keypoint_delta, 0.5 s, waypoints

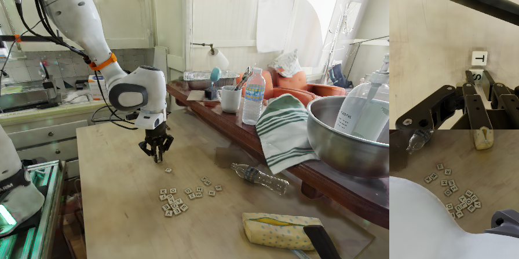R -137 452 640, 0 100 1, 85 0 53, 17. Camera 472, 1 45 89, 100 -1 0

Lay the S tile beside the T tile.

R501504505514500507486500489
